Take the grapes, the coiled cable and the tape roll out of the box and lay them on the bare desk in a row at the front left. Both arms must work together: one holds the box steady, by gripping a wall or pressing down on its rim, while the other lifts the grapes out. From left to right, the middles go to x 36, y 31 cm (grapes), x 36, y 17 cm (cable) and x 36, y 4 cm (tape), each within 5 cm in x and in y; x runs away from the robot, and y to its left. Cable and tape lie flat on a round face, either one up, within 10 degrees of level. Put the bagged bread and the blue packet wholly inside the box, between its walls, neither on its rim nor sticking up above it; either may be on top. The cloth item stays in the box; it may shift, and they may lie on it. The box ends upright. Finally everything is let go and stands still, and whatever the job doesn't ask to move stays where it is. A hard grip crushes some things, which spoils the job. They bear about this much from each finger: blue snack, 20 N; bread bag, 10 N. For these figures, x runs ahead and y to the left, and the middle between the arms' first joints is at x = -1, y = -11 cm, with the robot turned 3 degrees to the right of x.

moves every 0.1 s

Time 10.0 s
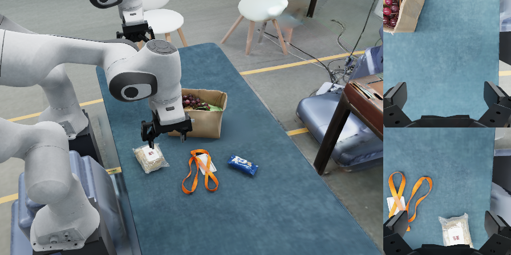C545 R478681419499600501404499472085e366594384 L445677537503600498404502473085e330594505

R499503510498496498460 L510504495501496500472
R498505520497492496460 L521509490503492499472
R496508529496489495460 L531513485504490499476
R496508528496489495464 L533514485504490499485
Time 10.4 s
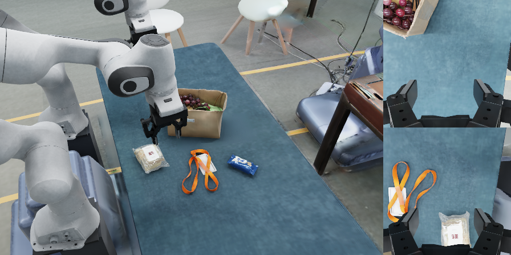C545 R477683427504600497408502460057e366594384 L453681532504600503407505463060e336592505

R497507525496489495473 L530511487503490499494
R497508527496489495483 L530511487504490499500
R497509528495489495492 L530513486504489500500
R498508528495489494500 L531513486504489500500
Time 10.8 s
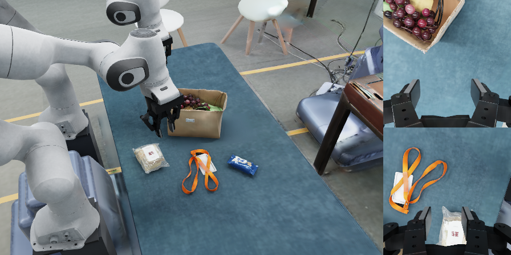C545 R476685437511599493416505446035e368593384 L464685527505600508413508451057e347588506

R498508528496490494500 L532513487504489500500
R497508527496490495500 L532512488505489499500
R497508527496489495500 L531512487505490499500
R498508528496489495500 L531512486504490499500
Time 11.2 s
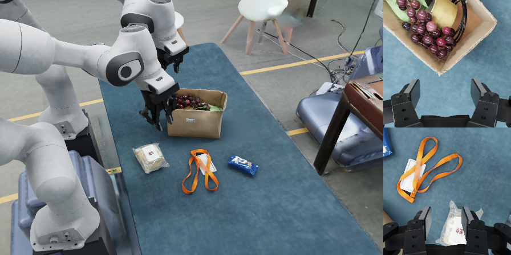C545 R474689450522597489428508431035e371591387 L477691521504599515423513437057e364586507

R498507528496489494500 L531512487504489499500
R497507528495490495500 L532512487504489499500
R497507530496489495500 L532513486504489499500
R498507530496489495500 L532513487504489499500
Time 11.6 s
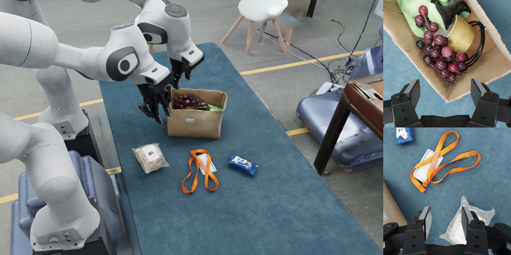C545 R473691462531594488441509420035e376589391 L490696515503598521435517426057e378587511

R498508528496489494500 L529512488504490500500
R497509529495489494500 L524509490504492500500
R498508533495488494500 L520507491503494500500
R499506527496490495500 L513504494502495500500
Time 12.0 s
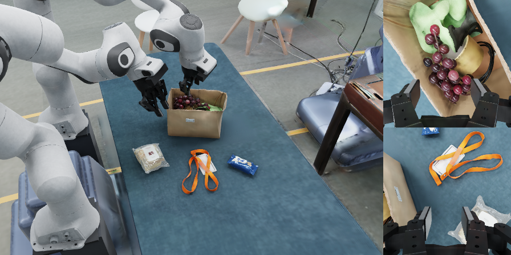C545 R471695474540591488456507410035e381588396 L499700511501597525443521420057e390590514

R499507527496490495500 L507502497
R499508529496488494500 L502500500
R498508529497490495500
R499507524497492496500
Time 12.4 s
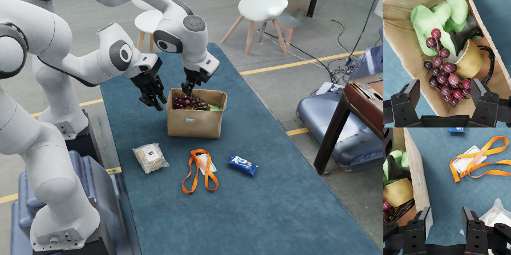C545 R470698485548587490471505404035e387587402 L500700510500597525445521420057e392591514

R501504519496492496500
R498504521497492496500
R499505516498495497500
R501503511499496497500
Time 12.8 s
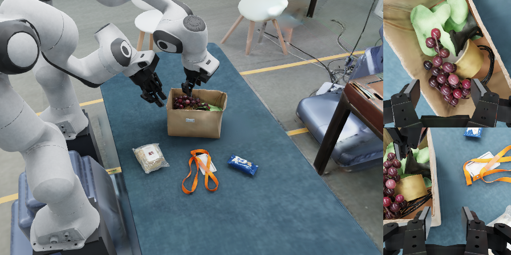C545 R470699492553584492481502402035e391587406 L500700510500597525445521420057e392591514

R500503509499497498500
R499502509499497498500
R500502508499497499500
R500502508499497499500
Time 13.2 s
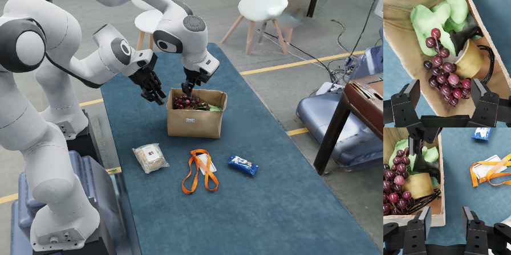C545 R469700495555583493486501401035e394587408 L500700510500597525445521420057e392591514

R500502507499498499500
R500501508499498498500
R500501504
hold
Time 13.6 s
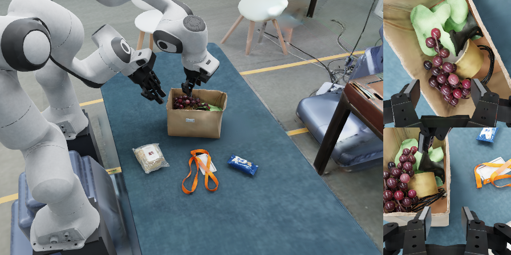C545 R469700498557582494488500401035e396587409 L500700510500597526445521420057e392591514

hold
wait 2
R508509498499500497500 L500511503
R515519496499501494500 L500522506500501500500
R520527496499501494500 L501531508
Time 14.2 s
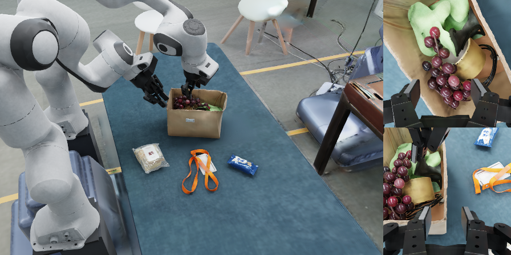C545 R472703496560579492488500401035e399587410 L500704511500597526444521420057e393591515

R521526498500500495500 L502531508
R519518500500500497500 L502524507
R514516500 L501521506
R508509501 L501513503
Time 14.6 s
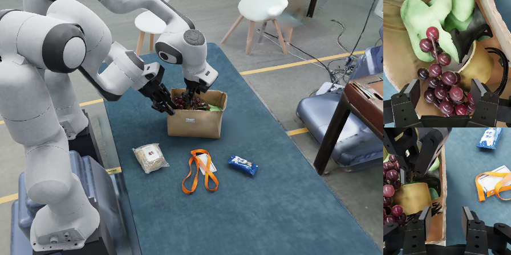C545 R479713495563577492487499401035e413589414 L500715514500597526444521420057e399593518

R508508501 L501511503
R507509500 L501509502
R508511499 L501512503
R505506500500500500465 L501512502
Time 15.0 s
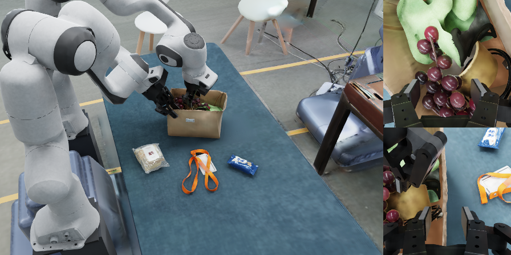C545 R482716495563577492487499401033e418591416 L500719515500597526444521420057e401594519

R501500501500500499465 L501509502
R499499501500500499469 L501507502
R499500500500500500478 L501508502
R500500499500500500488 L501509502
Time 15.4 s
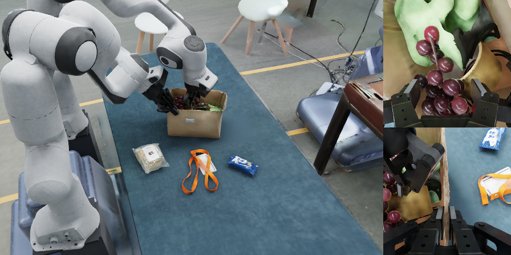C545 R482716495564577492488500401005e418591416 L500721516500597526444521420057e402595519

R500500499500500500494 L501509501
R500500499500500500494 L501505500
R500500499500500500494 L500502500
L500501501500501499460
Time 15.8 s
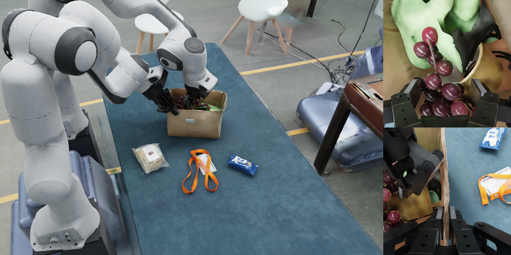C545 R482716495564577492488500401005e418591416 L500723516500597526444521420057e404596520

L500501501500501499460
L500501501500500500460
L499501500500500500460
L500501500500500500462
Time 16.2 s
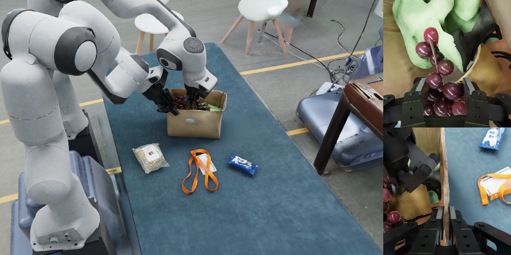C545 R482716495564577492488500401005e418591416 L500723517501597526444522420038e403596519

L500501500500500500462
L500501500500500500462
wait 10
L500494499
L500487498
L499472496
